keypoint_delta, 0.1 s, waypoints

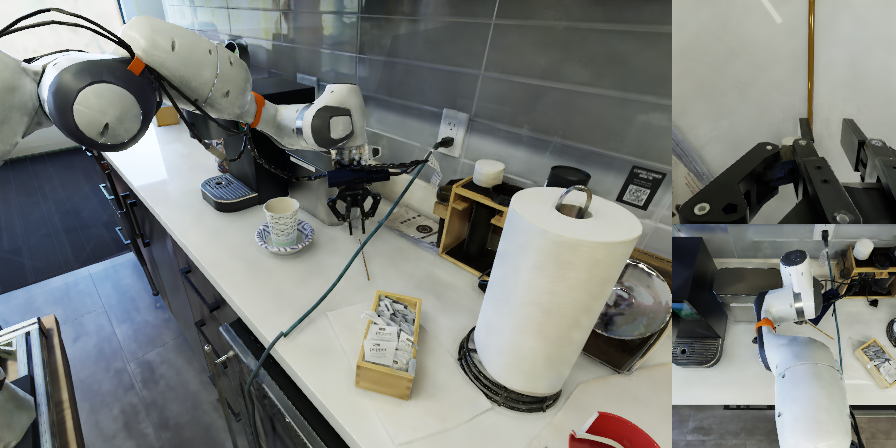R 59 486 747, 13 98 -16, -99 12 -6, 28. Camera 539, 1 53 85, 100 -1 0

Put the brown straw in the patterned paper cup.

R508505500490503501499499500
